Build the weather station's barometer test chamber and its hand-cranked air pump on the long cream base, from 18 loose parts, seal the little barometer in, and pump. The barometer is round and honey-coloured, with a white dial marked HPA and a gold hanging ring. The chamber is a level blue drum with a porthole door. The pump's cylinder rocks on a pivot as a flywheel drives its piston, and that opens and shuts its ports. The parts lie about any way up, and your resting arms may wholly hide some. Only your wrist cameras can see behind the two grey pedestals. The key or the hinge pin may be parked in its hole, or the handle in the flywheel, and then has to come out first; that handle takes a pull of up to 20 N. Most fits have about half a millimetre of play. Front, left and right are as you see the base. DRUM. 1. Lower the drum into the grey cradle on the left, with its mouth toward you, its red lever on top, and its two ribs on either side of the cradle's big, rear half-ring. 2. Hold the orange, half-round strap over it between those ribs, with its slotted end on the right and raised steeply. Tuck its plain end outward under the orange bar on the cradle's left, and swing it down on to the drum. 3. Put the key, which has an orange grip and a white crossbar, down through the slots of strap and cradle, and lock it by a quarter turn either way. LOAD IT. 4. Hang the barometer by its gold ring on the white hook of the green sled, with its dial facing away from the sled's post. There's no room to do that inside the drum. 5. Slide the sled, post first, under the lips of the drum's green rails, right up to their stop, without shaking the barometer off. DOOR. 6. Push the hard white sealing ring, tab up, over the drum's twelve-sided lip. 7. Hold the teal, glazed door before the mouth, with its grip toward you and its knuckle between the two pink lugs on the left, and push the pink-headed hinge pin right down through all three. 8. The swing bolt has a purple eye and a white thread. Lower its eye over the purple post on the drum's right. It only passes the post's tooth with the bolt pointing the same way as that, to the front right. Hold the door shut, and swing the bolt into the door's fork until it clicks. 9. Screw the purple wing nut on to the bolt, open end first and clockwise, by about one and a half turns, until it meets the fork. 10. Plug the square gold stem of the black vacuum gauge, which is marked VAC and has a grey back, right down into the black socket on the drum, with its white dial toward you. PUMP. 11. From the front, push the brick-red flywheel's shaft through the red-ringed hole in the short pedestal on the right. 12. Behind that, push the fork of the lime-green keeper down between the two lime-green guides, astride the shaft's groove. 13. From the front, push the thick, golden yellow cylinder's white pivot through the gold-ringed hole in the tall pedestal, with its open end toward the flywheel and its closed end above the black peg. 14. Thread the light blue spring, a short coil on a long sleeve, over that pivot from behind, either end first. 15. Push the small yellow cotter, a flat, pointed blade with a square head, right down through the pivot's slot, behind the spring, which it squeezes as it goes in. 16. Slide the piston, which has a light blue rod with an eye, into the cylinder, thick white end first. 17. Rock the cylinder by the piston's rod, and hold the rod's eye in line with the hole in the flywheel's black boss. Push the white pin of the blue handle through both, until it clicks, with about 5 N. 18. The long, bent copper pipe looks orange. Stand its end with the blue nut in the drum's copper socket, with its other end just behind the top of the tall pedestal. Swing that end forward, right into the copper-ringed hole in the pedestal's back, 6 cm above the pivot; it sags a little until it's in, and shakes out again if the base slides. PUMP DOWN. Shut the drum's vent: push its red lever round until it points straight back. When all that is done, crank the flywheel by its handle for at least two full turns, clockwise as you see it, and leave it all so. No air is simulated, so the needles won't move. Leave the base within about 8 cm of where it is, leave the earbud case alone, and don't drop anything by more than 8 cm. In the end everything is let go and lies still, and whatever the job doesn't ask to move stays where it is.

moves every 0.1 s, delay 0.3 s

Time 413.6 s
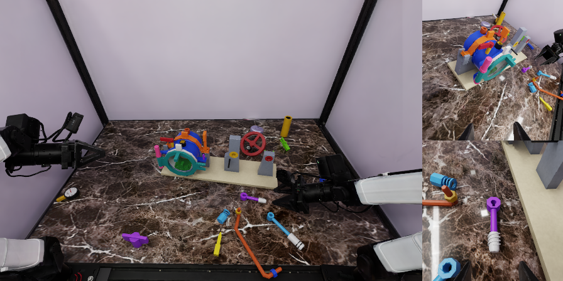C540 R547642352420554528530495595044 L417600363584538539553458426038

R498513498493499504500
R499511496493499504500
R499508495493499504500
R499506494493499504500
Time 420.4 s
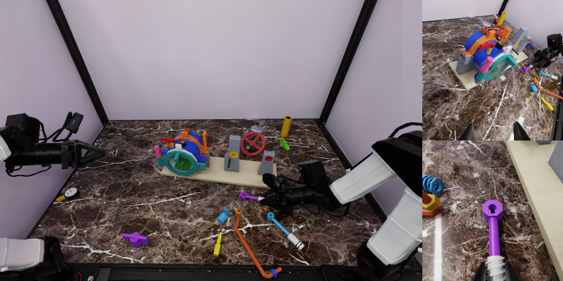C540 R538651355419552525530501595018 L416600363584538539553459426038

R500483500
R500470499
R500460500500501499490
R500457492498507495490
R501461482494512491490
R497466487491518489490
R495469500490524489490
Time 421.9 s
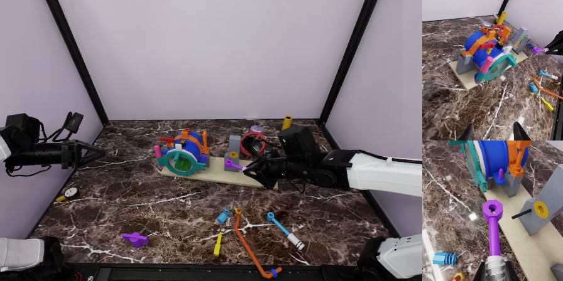C540 R519614360437558551562498579018 L416600363584538539554459426038

R471493531506519507490
R471494529507516508490
R477493524506513507490
R482490522507511508490
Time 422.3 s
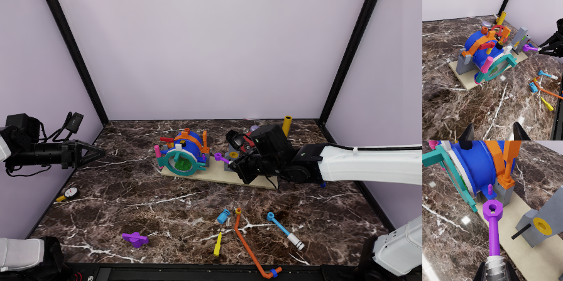C540 R510617366447559560574499567018 L416600363584538539554459426038

R485488519507509508490
R485489517507508507490
R487491515506507506490
R488490513505506505490
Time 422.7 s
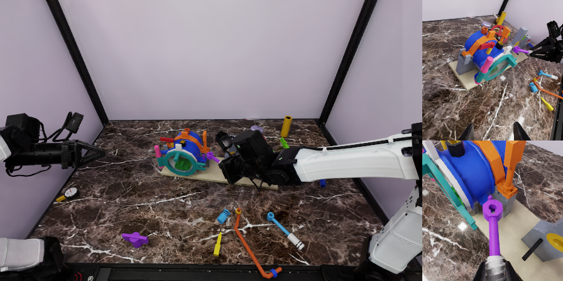C540 R504621370450557565579500561018 L416600363584538539554459426038

R490489513505506505490
R491488513505506505490
R491489512505505505490
R492491511505505504490
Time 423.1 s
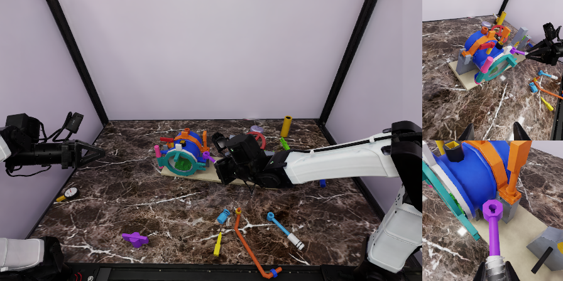C540 R500623372451555567581501559018 L416600363584538539554459426038

R494489510505505504490
R496489509504504503490
R498488509504504503490
R499488509504503502490
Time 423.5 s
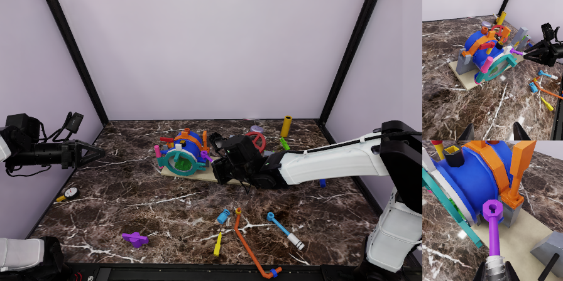C540 R498623372451553569582502557018 L416600363584538539554459426038

R499488509504503502490
R499488509504503502490
R499489508503503502490
R500493506502502501490
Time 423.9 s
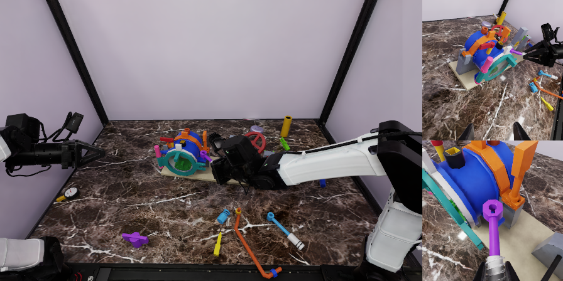C540 R498623373451553569582502557018 L416600363584538539554459426038

R501498503
R501501501
R501502501
R501502500
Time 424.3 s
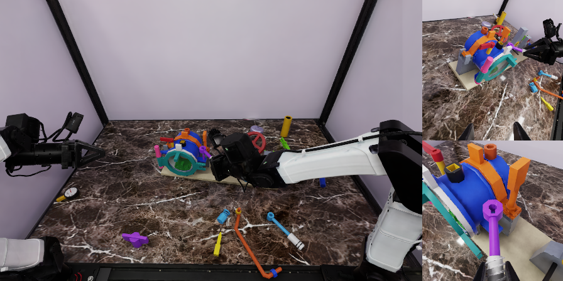C540 R497620374451550572583502555018 L416600363584538539554459426038

hold
hold
hold
R500501500501500501490
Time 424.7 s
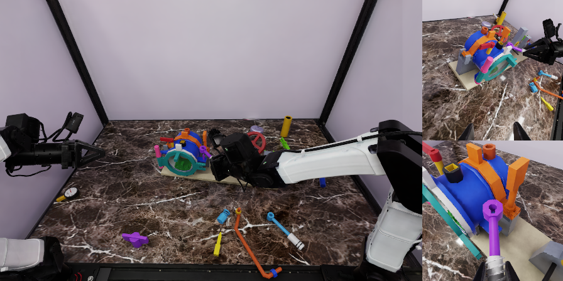C540 R497620374452550572584501555018 L416600363584538539554459426038

R499501501
R499504500
R501508500
R503512500
R506514501
R506514499
R505515497498500498490
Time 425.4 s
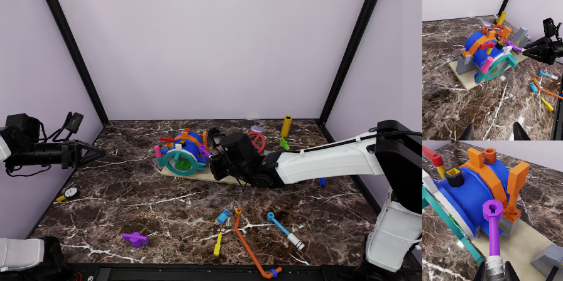C540 R496620375451548573584502555018 L416600363584538539554459426038

R505513497498500497490
R505513497498500497490
R505512497498500497490
R505512497498500497490
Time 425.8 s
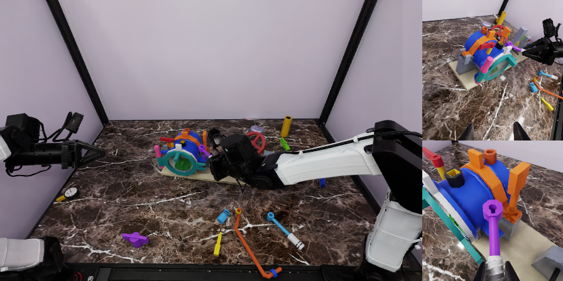C540 R496620375451547573583503555018 L416600363584538539554459426038

R505512497498500498490
R504510498
R503506499
hold
hold
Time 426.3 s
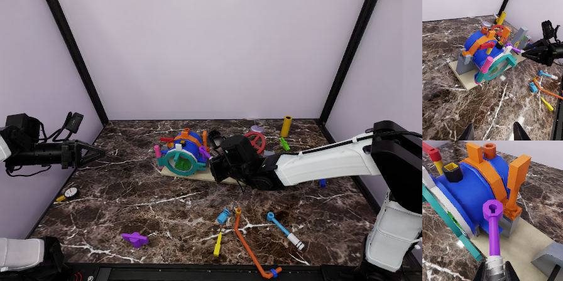C540 R497623374451549572584502555018 L416600363584538539554459426038

hold
R500500500
R500502500
hold
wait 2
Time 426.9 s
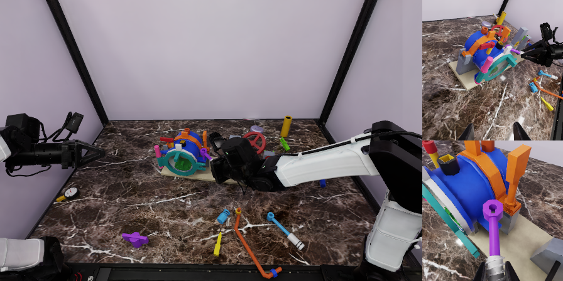C540 R498624374452550572584501555018 L416600363584538539554459426038

R498499500
R499499500
hold
hold
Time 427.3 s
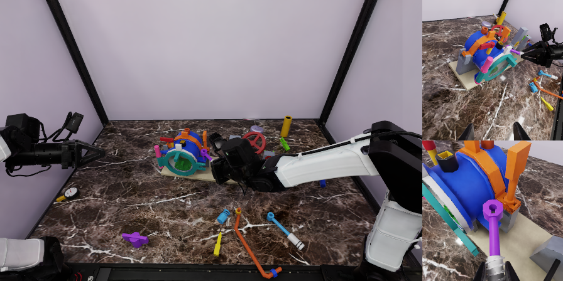C540 R498624374452550572584502555018 L416600363584538539554459426038

R499501500
R499502500
hold
hold
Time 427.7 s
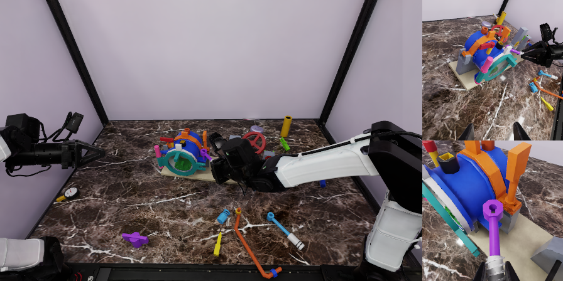C540 R498624374451549572584502555018 L416600363584538539554459426038

hold
hold
hold
R500502500
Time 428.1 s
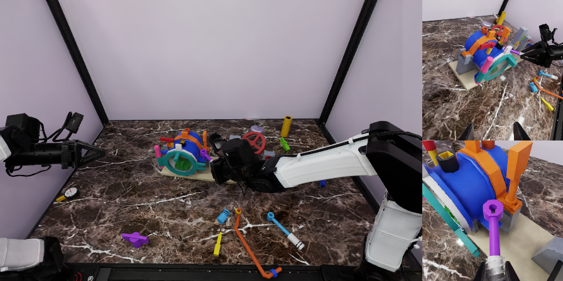C540 R497624374451549572584502555018 L416600363584538539554459426038

R500504500
R500504500
R500503500
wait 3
R500502500
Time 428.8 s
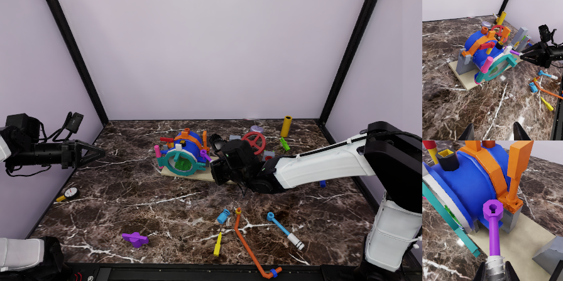C540 R497625374451549572583502555018 L416600363584538539554459426038

R499502501
R499503501501500500490
R499504501
R499505501
R499506501
R499508501
R499509501
R499510501
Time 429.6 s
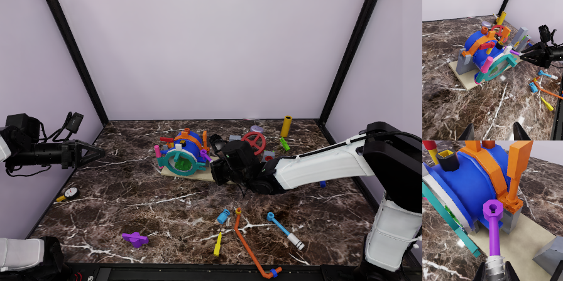C540 R497625374451548572583503555018 L416600363584538539554459426038

R500511501
R500512501
R500513501
R499514501
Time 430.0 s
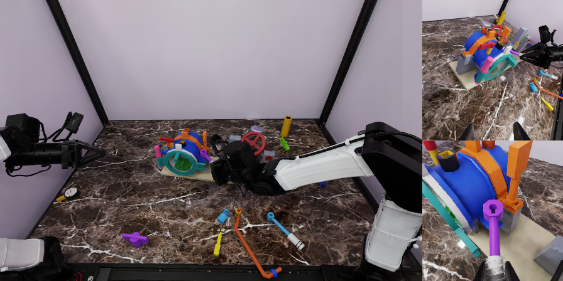C540 R497626374450547573583503555018 L416600363584538539554459426038

R499515501499499497490
R500517501498499497490
R501520501498499496490
R501522500497499495490
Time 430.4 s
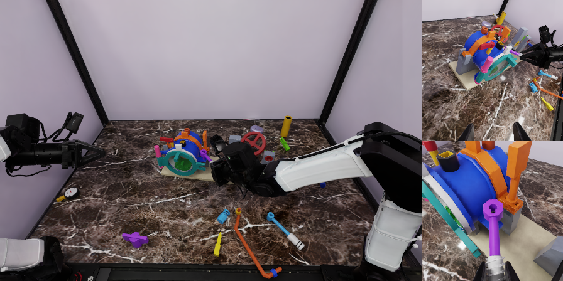C540 R497626374450546573583504555018 L416600363584538539554459426038

R502524500497500494490
R502523500496500494490
R502523500496500494490
R503523501496499494490
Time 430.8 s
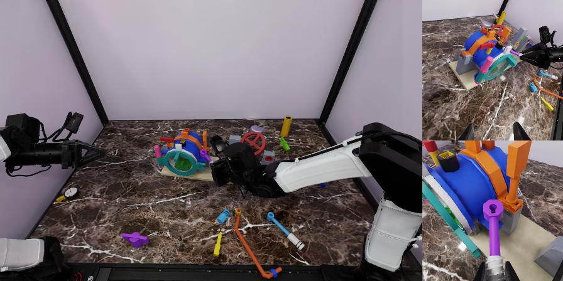C540 R497626374450545574584504555018 L416600363584538539554459426038

R503523501496499494490
R503522501496499494490
R503522501496500494490
R503522500496499494490
R503522501496500494490
R503522501496500494490
R503522501496500494490
R503522501496499494490
R503522501496499494490
R503522501496500494490
R500500500500500500490
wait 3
R501502501497499497490
R502502502494498495490
R502501502495498495490
R502502502495498495490
R502502502496499496490
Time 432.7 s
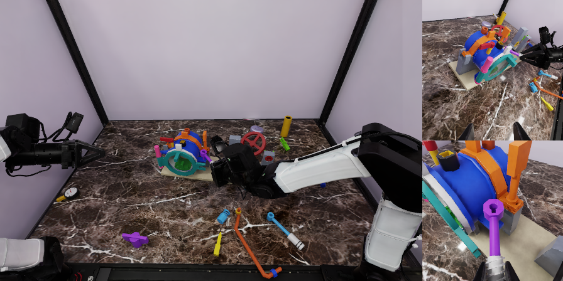C540 R497626374450546573583504555018 L416600363584538539554459426038

R502502502496499496490
R502502502497499496490
R502503502497499496490
R502503502497499496490
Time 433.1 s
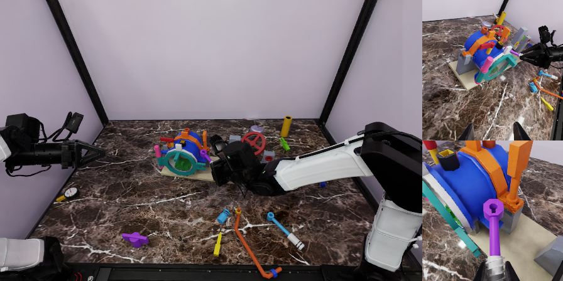C540 R497626374450548572583504555018 L416600363584538539554459426038

R502503502497499496490
R502503502497499496490
R502502502497499497490
R502503502497499497490
R502503502497499496490
R502503502497499496490
R502503501497499497490
R503504501497499497490
R503504501497499497490
R503504501497499497490
R503504501497499497490
R503503501497499497490
R503504501497499496490
R503504501497499496490
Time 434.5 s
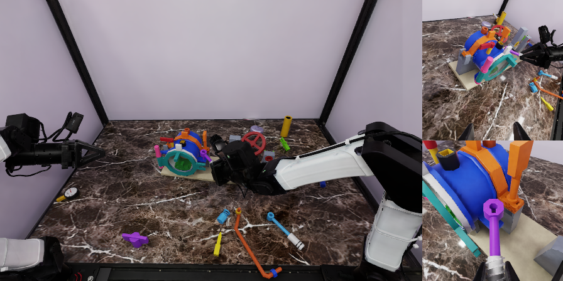C540 R497626374450548572583504556018 L416600363584538539554459426038

R503504501498500496490
R502503501498500497490
R503504501497500496490
R503504501497500497490
R502503501498500497490
R503504501498500497490
R503504501498500497490
R502504501498500497490
R501504501498500497490
R501504501498500497490
R501504501498500497490
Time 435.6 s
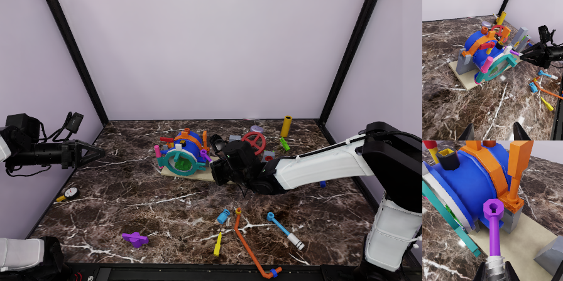C540 R497626374450548572583504556018 L416600363584538539554459426038

R501504501498500497490
R501504501
R501504501
R501504501
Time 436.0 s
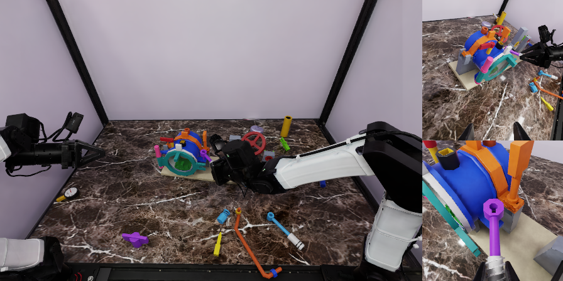C540 R497626374450549571583503556018 L416600363584538539554459426038

R501505501
R501504501
R501504501
R501504501
R501504501
R501504501
R501504501
R502505502
R503505503
R503505503
R503505503
R503505502
R503505502
R503505503
R503505502
R503504503
R503505503
R503505503
R503505502
R503505502
R503505503
R503504503
R502505503
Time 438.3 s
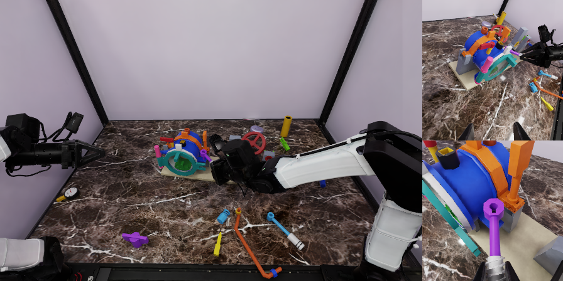C540 R497626374450550571583504556018 L416600363584538539554459426038

R501505503
R501505503
R501505503
R501505503
R501505503
R501505503
R501505503
R501505503
R501505503
R501505503
R501505503
R501505503
R501505503
R501504503
R502505501
R503505500
R503505500
R503505500
R503505500
R503505500
R503505500
R503505500
R503505500
R503505500
R502505500
R502505500
R502505500
R502505500
R502505500
R502505499498499498490
R503506498497499497490
R503504498497499496490
R503503498497499496490
R502501499498500496490
R502499499498500497490
R501497500
R501495500
R501496500
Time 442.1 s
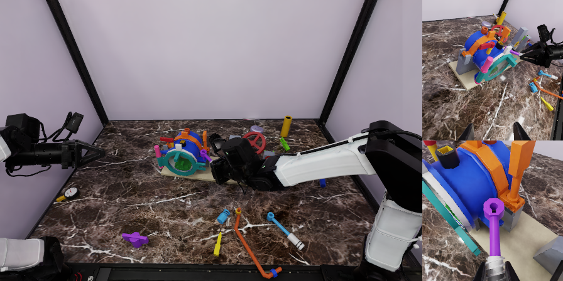C540 R497625374451552570583503556018 L416600363584538539554459426038

R501496500
R500497500
R500497500
R500497500
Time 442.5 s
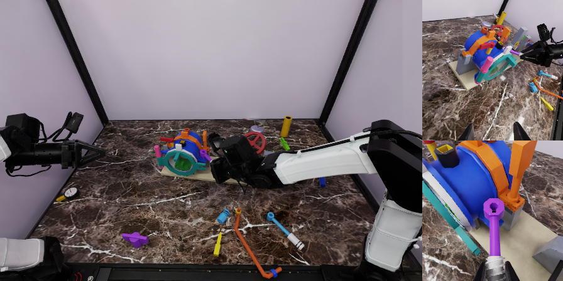C540 R497625374451554569583502556018 L416600363584538539554459426038

R500497500
R500497499
R500497499
R500497499
R500497500
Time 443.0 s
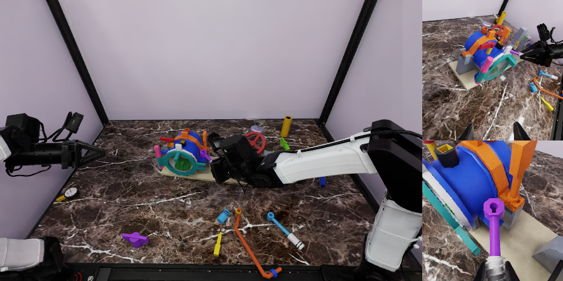C540 R497625374451554569582502557018 L416600363584538539554459426038

R500496500
R499495500
R499495500
R499495500
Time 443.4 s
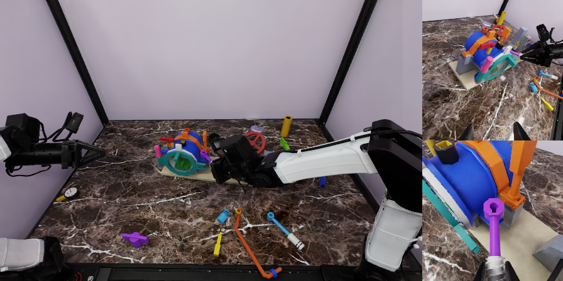C540 R498626374451555568582503557018 L416600363584538539554459426038

R498495500502500502490
R496496499502500503490
R496497499502500502490
R497498499502500502490
R498500500
R499502501
R499504500
R499506500
R499505499
R499505500
R499505500
R499505500
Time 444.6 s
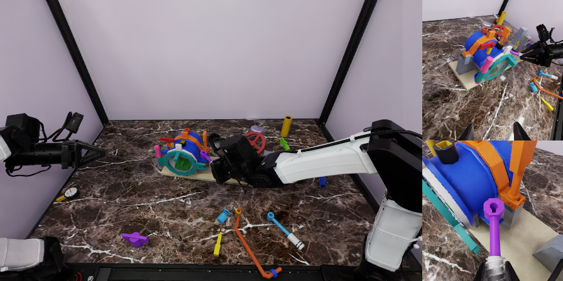C540 R498626374451555568582503557018 L416600363584538539554459426038

R498505499
R499504500
R499504501
R500503501
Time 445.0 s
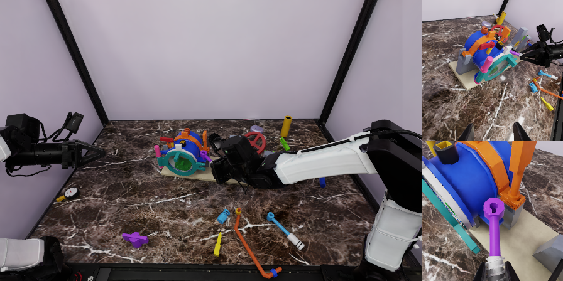C540 R498626374450554568582503557018 L416600363584538539554459426038

R500502501
hold
hold
R499499501
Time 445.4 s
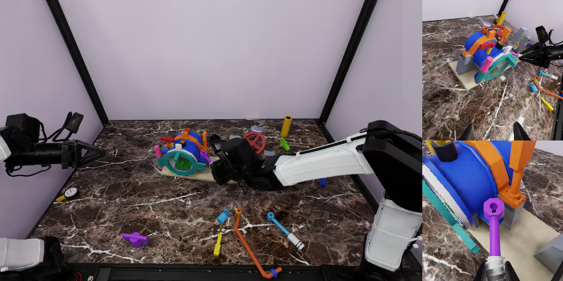C540 R498627374450553569582503557018 L416600363584538539554459426038

R499500501
R499501501
R500502501
R500503501
R500503500
R500503500
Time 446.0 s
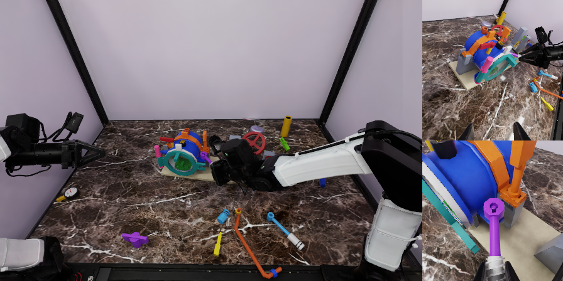C540 R497628374451553569582503557018 L416600363584538539554459426038

R500503500
R500502501
R500502501
R500502500
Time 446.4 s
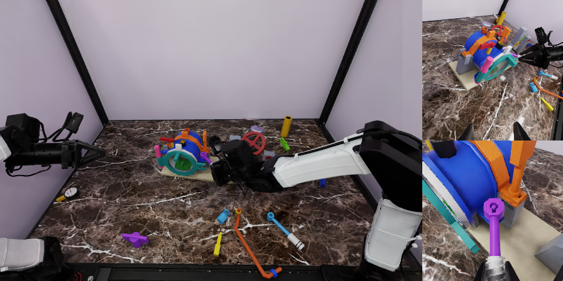C540 R497628374451553569582503557018 L416600363584538539554459426038

R500502500
R500502500
R500502500
R500502500
R499502499
R499502500
R499502499
hold
R500502500
R500503502
R500505501
R500507500
R500506500
R500506500
R500506500
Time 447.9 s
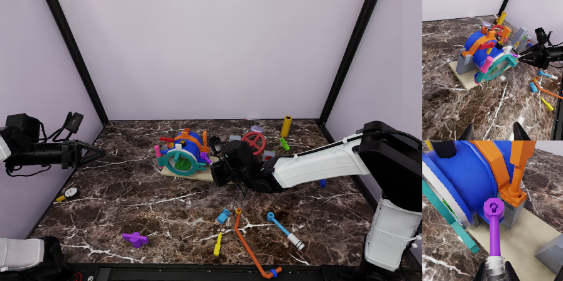C540 R497628374450552570583503556018 L416600363584538539554459426038

R500506500
R500506500
R500506500
R500506500
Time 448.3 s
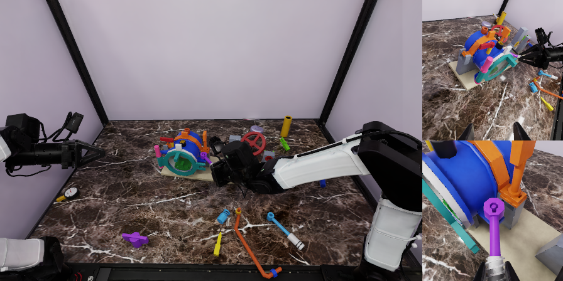C540 R497628374450552570583503556018 L416600363584538539554459426038

R500506500
R500506500
R500506500
R500505500
R500506500
R500506500
R499504499
R499503497
R499503497
R499503498
R500503499
R500503499
R500503498
R500503498
R500503499
R500503499
R500503499
R500503499
R500503499
R500503499
R500503499
R499503499
R498503499
R498503498
R499503499
R499503500
R499503500
R499503500
R499503500
R499503500
R499503499
R499503499
R499503500
R499503500
R499503500
R499503500
R501503501498499497490
R502503501497500496490
R502506500497499496490
R501508498496499496490
R502510498496499496490
R503513497496499495490
R503513497496499495490
R503512497496499495490
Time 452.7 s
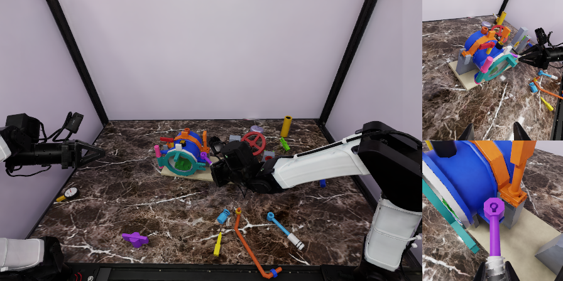C540 R497628374451552570583503556018 L416600363584538539554459426038

R503512497496499495490
R503513497496499495490
R503512497496499495490
R503512497496499495490
R503512497496499495490
R503512497496499495490
R503512497496499495490
R503512497496499495490
R503512497496499495490
R503512497496499495490
R503512497496499495490
R502509499496499496490
R502506501497499497490
R501504501497499497490
R501502502498499498490
R502505501497499497490
R503508500496499496490
R504510499496499496490
R504512498496499495490
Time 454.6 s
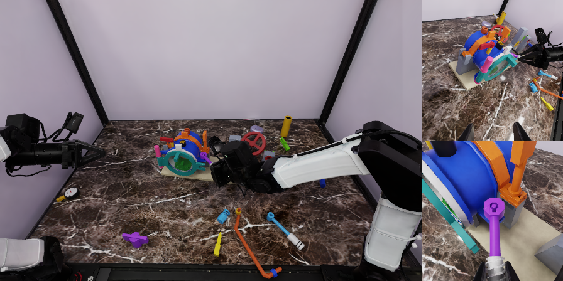C540 R497628374451553570583503556018 L416600363584538539554459426038

R505514498495499495490
R505515498495499495490
R505515498495499495490
R505515499495499495490
R505515498495498495490
R505515496495498495490
R504515496495498495490
R504515495495499494490
R504515496495499494490
R503515497495499494490
R504515497495499495490
R505515498495499495490
R505515498495499495490
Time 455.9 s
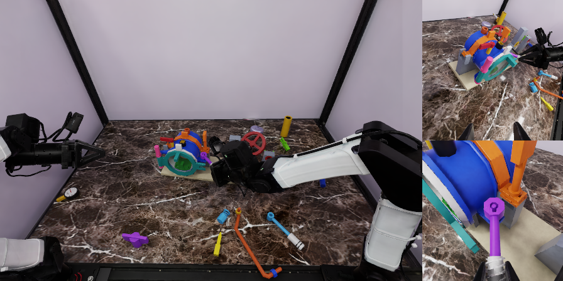C540 R497628374451553569583502556018 L416600363584538539554459426038

R505515498495499495490
R505515498495499495490
R505515498495499495490
R505515498495499495490
R505515498495499495490
R505515498495499495490
R505515498495499495490
R505515498495499495490
R505515498495499495490
R505515498495499495490
R505515498495499495490
R505515498495499495490
R505512499496499496490
R505510501496499496490
R503508500497499497490
R501506500497499497490
R501504500497499497490
R500502500498499498490
R501505499497499497490
R502508498496498496490
R503510498496498496490
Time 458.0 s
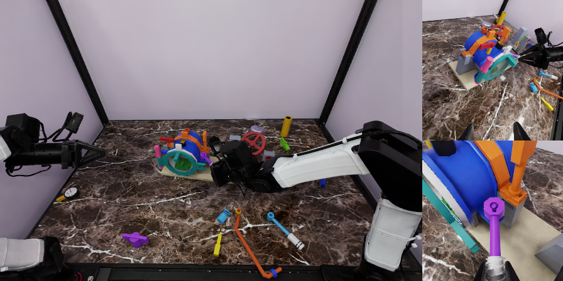C540 R497628374451553569583502556018 L416600363584538539554459426038

R503512497495498495490
R504514497495498495490
R504515497495498494490
R505515499495499495490
R506515500495499494490
R506515499495499494490
R506515497495499494490
R505515496495499495490
R505515496495499495490
R504515496495499495490
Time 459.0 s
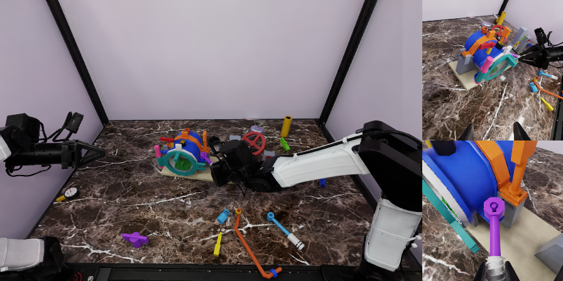C540 R497629374452554569583502556018 L416600363584538539554459426038

R503515497495498495490
R504515498495498495490
R506515499495499495490
R506515499495499495490
R506515499495499495490
R506515499495499495490
R506515499495499495490
R506515499495499495490
R506515499495499495490
R506514499496499495490
R506514499496499495490
R506514499496499495490
R506515499495499495490
R506515499495499495490
R506515499495499495490
R506515499495499495490
R505514497495499495490
R504514495496499495490
R504514495496499495490
R504515495495499495490
R504515495495499495490
R504515495495499495490
R504515495495499495490
R504514495495499495490
R504514495495499495490
R504515495495499495490
R504515495495499495490
R504514495495499495490
R504515495495499495490
R504514495495499495490
R504514495495499495490
R504515494495499495490
R505515493495499495490
R505514493495499495490
R505515493495499495490
R505514494495499495490
R505514494495499495490
R505514494495499495490
R504513493496499495490
R505512494496499495490
R505511495496499496490
R505509496497500496490
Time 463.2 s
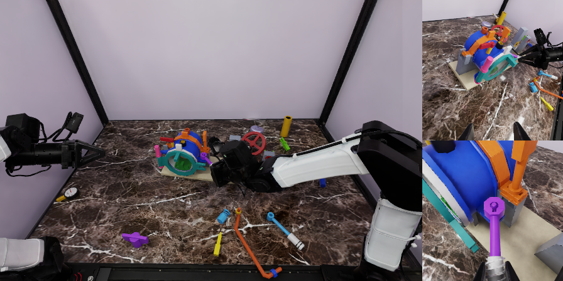C540 R497629374452554569583502556018 L416600363584538539554459426038

R504507496497500497490
R504506496498500497490
R505506497498500498490
R505506497
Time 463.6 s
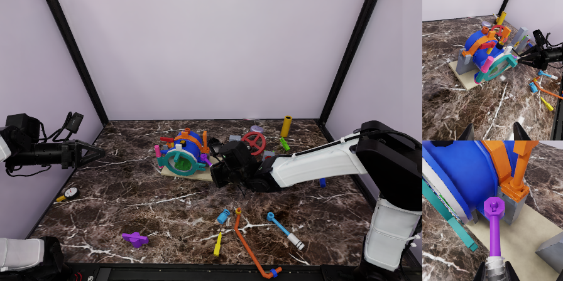C540 R497630374452556568583502556018 L416600363584538539554459426038

R505506497
R504506497
R504506496
R504506496
R504506496
R505506497
R504507497
R504508497
R504508497
R504509498
R504509498
R503509498
R503509498
R502509498
R503509498
R503508497
R503508497
R503508497
R503508498
R503507498
R503506497
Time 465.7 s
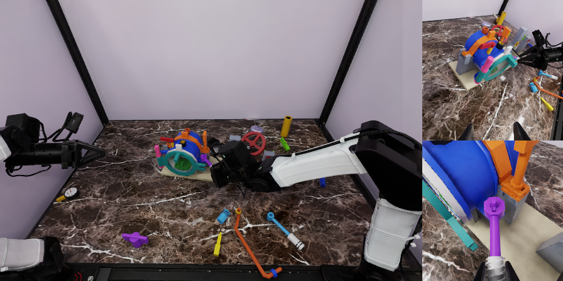C540 R497631374453556568583502556018 L416600363584538539554459426038

R503506497
R503506497
R504506498
R503506498
R503506498
R503505498
R503505498
R503505498
R503505497
R501505496499504498490
R499505495499508498490
R498505495499512498490
R497504495499516498490
R498504496499513498490
R498503497499513498490
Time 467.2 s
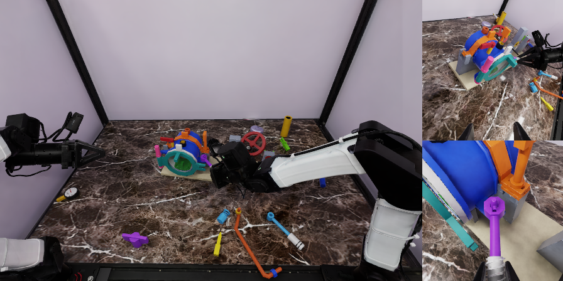C540 R497631373456557570586502552018 L416600363584538539554459426038

R497503497499513498490
R498503497499511498490
R497502498500512498490
R496502498500512499490
